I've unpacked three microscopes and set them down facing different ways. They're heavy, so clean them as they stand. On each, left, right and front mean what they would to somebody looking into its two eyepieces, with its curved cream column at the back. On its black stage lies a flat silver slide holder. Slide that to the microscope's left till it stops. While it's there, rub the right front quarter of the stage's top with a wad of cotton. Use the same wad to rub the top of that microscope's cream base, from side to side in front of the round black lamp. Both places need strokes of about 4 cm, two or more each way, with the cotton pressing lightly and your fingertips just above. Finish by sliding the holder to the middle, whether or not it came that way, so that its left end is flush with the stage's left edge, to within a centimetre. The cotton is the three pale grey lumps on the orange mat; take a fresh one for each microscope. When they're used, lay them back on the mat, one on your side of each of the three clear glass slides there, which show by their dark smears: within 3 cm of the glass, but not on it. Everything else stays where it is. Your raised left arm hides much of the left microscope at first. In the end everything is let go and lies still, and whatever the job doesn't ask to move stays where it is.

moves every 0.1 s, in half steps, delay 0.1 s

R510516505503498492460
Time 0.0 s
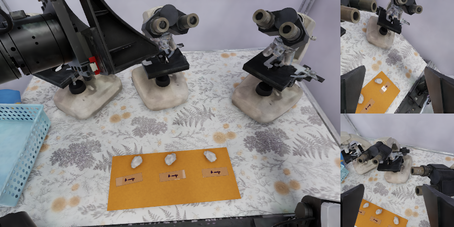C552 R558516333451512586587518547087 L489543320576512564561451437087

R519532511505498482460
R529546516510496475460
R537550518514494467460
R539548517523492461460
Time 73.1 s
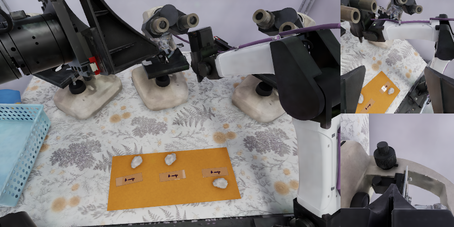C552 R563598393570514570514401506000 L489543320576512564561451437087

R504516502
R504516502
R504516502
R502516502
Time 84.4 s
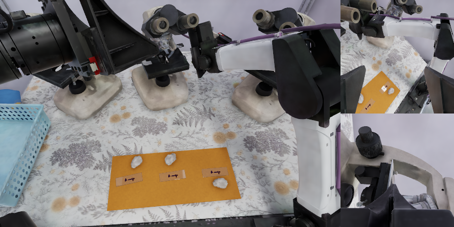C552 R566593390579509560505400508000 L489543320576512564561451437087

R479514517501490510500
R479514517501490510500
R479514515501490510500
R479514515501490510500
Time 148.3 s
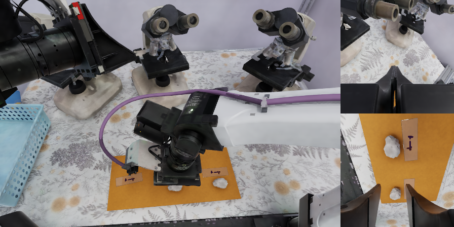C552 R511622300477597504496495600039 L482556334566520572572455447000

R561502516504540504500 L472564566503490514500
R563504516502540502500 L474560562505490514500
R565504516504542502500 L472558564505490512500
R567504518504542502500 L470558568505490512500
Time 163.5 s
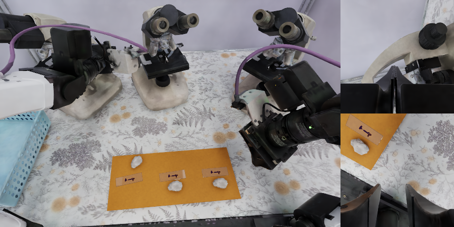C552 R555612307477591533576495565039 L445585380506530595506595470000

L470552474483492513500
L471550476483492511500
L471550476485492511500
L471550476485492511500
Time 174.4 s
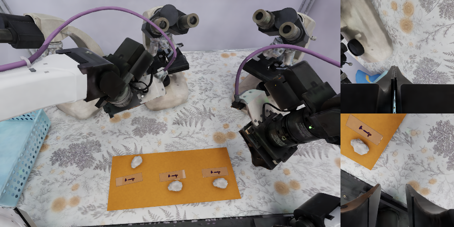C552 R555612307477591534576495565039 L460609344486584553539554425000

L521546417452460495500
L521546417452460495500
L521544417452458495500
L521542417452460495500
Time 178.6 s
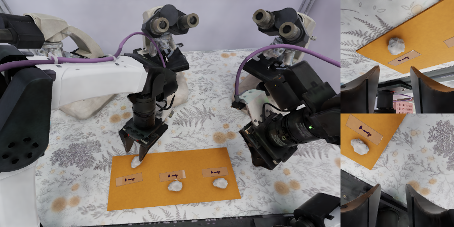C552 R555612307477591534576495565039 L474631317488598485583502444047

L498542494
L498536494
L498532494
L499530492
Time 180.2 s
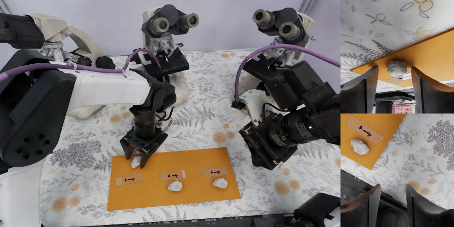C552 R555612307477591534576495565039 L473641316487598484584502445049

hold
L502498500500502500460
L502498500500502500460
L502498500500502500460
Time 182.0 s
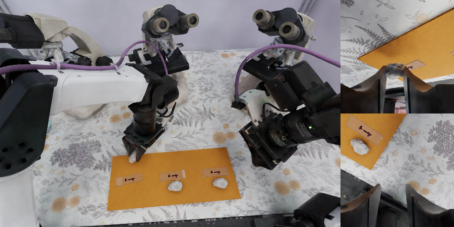C552 R555612307477591534576495565039 L473635318485599495581510442024

L480472561564502504490
L478468569566500502490
L477462573568498500490
L475456579570498500490
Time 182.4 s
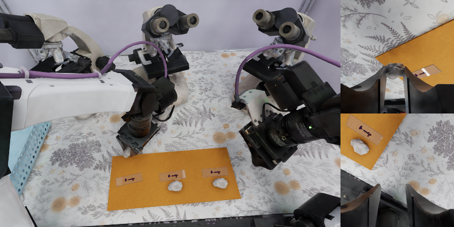C552 R555612307477591534576495565039 L468632323481596522578528445024

L473454580572496501490
L471450582572496501490
L471444584572498501490
L470438588572498501490
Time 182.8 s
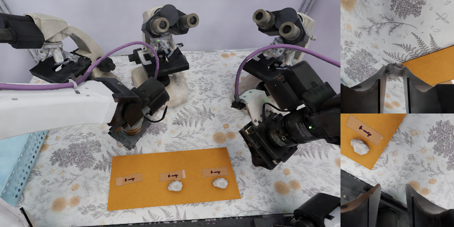C552 R555612307477591534576495565039 L462628330479586546579543455024

L468432590574496503490
L466424590574494503490
L464418588574492503490
L461408584574490501490
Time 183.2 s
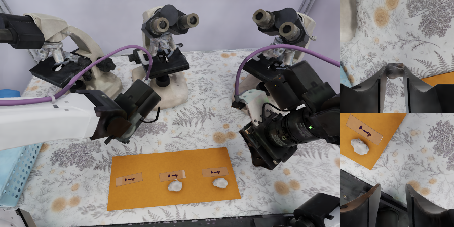C552 R555612307477591534576495565039 L458622338479570568577555467024

L457402579574486499490
L455396571572482499490
L456392565572480497490
L452388555570476496490
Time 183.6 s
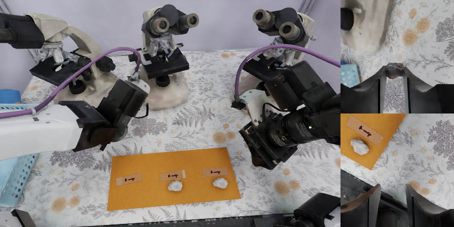C552 R555612307477591534576495565039 L454615345476553582577561483024

L449386545570474494490
L444384534569472490490
L440384526567468488490
L435386516565466484490
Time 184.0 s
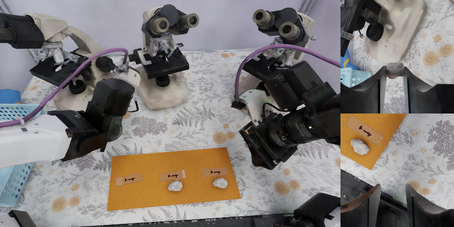C552 R555612307477591534576495565039 L447603350469528591578562508024

L431386510565464482490
L428394499561462480490
L424400495560460476490
L424406491558460474490
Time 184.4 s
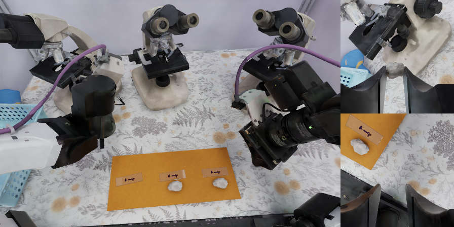C552 R555612307477591534576495565039 L439592351457509590579552532024

L423416489556460470490
L422426491552462467490
L422436495550462465490
L425454511544466463490
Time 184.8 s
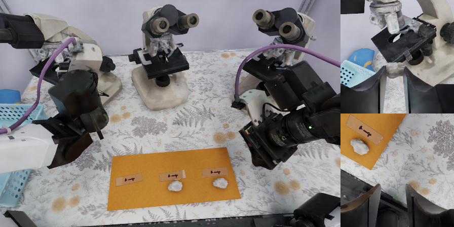C552 R555612307477591534576495565039 L429584351443496582576535554024

L432470524540470463490
L448482531534478468490
L466486536528486472490
L476488535524492475490
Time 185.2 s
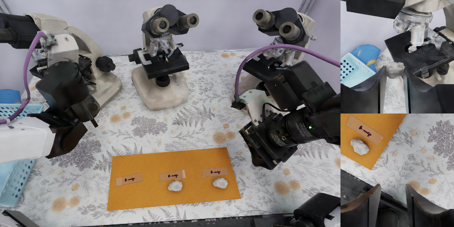C552 R555612307477591534576495565039 L420584353432496574572520567024

L482488533519494479490
L484492529515496483490
L488498527511498487490
L488498527509498489490
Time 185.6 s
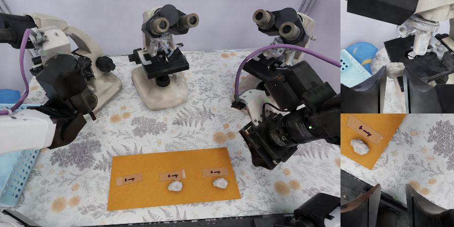C552 R555612307477591534576495565039 L418584356430497571570511570024

L488494527509498491490
L488494527509498491490
L490492523509500491490
L493490518508500493490
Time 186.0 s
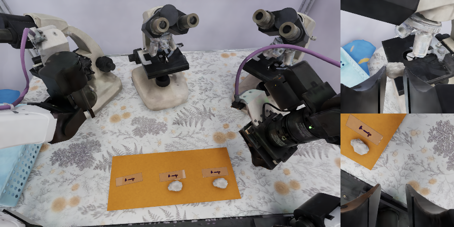C552 R555612307477591534576495565039 L416586358429499570570509571024

L495486516508500495490
L497486514508500495490
L497484512508500497490
L495484512508500497490
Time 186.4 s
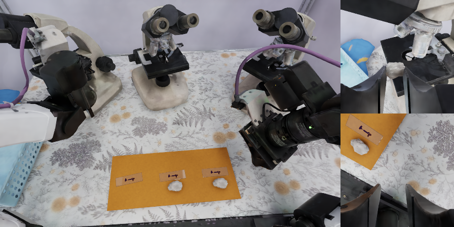C552 R555612307477591534576495565039 L416586359429500570570508571024

L495486510508500497490
L497488508506500496490
L500490504506500496490
L502492502
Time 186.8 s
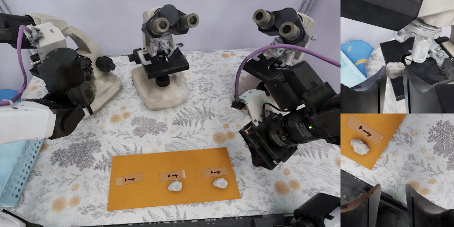C552 R555612307477591534576495565039 L416585360429499570570506571024

hold
hold
hold
hold
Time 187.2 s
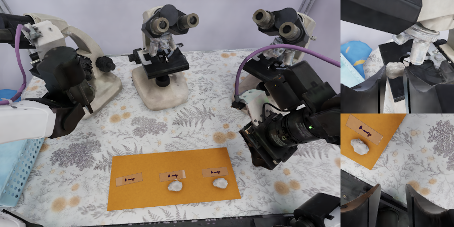C552 R555612307477591534576495565039 L416584360429499570570504571024

hold
L500510498
L500520498
L500530496
L500540494
L499546492
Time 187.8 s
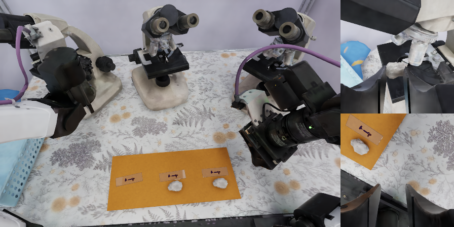C552 R555612307477591534576495565039 L416585361429498570570502571024

L499546490
L499540492
L499532490
L506524498
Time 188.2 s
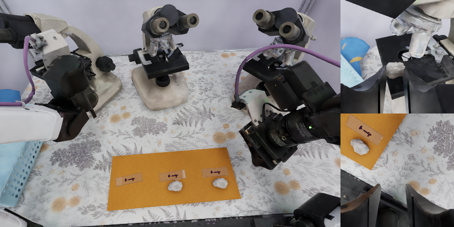C552 R555612307477591534576495565039 L416589361429498570570503571024

L516520507
L533518522
L546516535
L550516535494500504490
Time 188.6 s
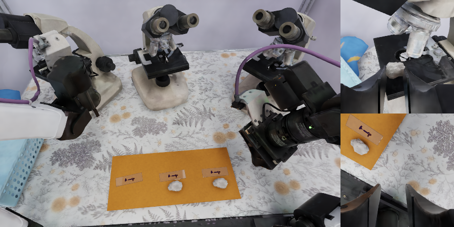C552 R555612307477591534576495565039 L418590364428497569569501572024

L544516527492500503490
L516516501492500503490
L497518484490500505490
L474518464490498505490
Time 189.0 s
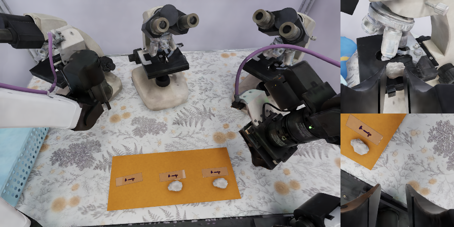C552 R555612307477591534576495565039 L423590368429497570570500571024

L457518449490498505490
L451518445490498505490
L453518449490498505490
L478518475490498505490
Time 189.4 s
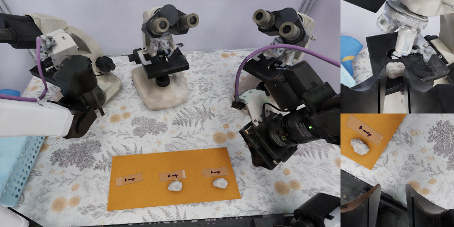C552 R555612307477591534576495565039 L418590363429497570570500571024

L500516494490500505490
L525516516490500505490
L542516531490500505490
L544516535490500505490
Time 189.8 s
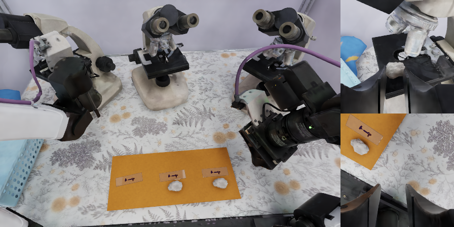C552 R555612307477591534576495565039 L418590364428497570570499572024

L542516527490500505490
L516516501490498505490
L495516484488498505490
L474518464488498505490
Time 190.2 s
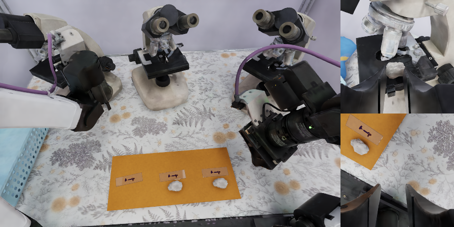C552 R555612307477591534576495565039 L423590368429496570570499571024

L457518449488498505490
L451518445488498505490
L453518449488498505490
L478518475490500505490
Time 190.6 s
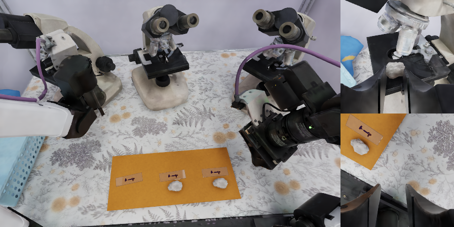C552 R555612307477591534576495565039 L418590362428497569569500572024

L504516494490502505490
L527516518490502505490
L544516533490502505490
L546516537490500505490
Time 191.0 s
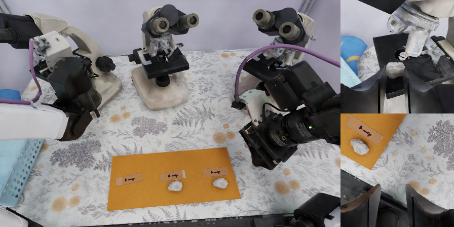C552 R555612307477591534576495565039 L418590363428497569569500572024

L544516527490500505490
L518516501490498505490
L495516484490498505490
L472518464488498505490
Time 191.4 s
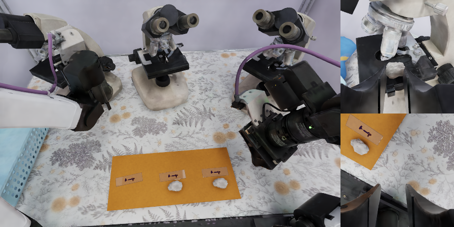C552 R555612307477591534576495565039 L423590368429497570570499571024

L455518449488498505490
L452518443488498505490
L453518451490498505490
L470500468490500505490
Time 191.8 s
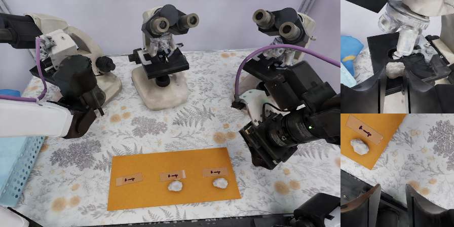C552 R555612307477591534576495565039 L418590363428497570570500572024

L485484479490502505490
L491476485490502505490
L495472488492502505490
L514470471502500500490
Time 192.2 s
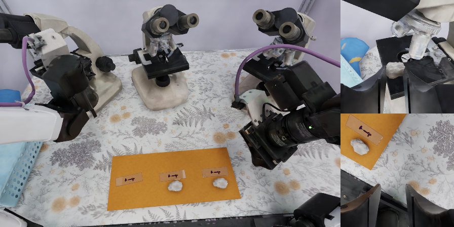C552 R555612307477591534576495565039 L416587360429497570570501571024

L535464454512502497490
L535470454514500497490
L542482441519502491490
L538500434519500489490
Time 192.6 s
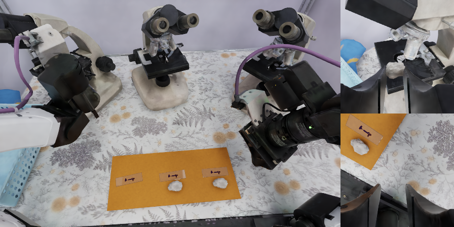C552 R555612307477591534576495565039 L422582357430493572572492569024

L536524434519506483490
L534536440523510479490
L515552459526514476490
L502564474526518472490
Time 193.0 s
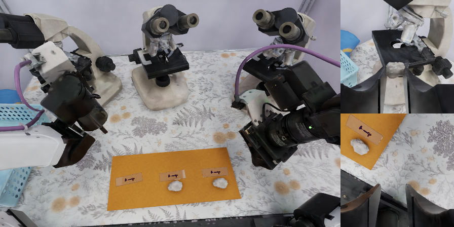C552 R555612307477591534576495565039 L427586350433492574574482565024

L495572492524522471490
L492578503520528473490
L487576515514528475490
L481576521508528476490
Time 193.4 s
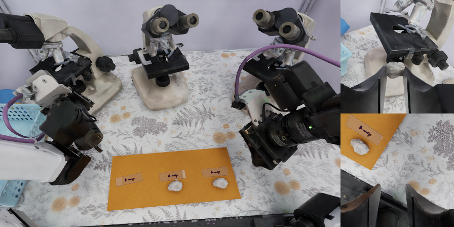C552 R555612307477591534576495565039 L425598348439493579576465555023

L480574529501524478490
L482576533495522482490
L492558524493518488490
L494552524490516493490
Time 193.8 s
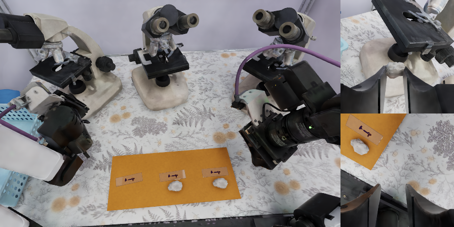C552 R555612307477591534576495565039 L420608353444499583575458551023

L495542522488512495490
L486546523486508499490
L489534519488506499490
L495528520488506501490
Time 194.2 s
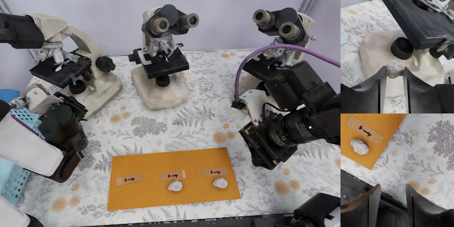C552 R555612307477591534576495565039 L417613356447503584576458550023

L495526516488504503490
L493526516488502503490
L491530511488500505490
L491528509488500505490
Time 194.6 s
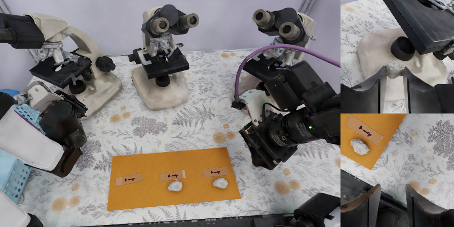C552 R555612307477591534576495565039 L417615359448505585577459550023

L491526509488500505490
L489522509488500505490
L492518505490500505490
L496516502490500503490
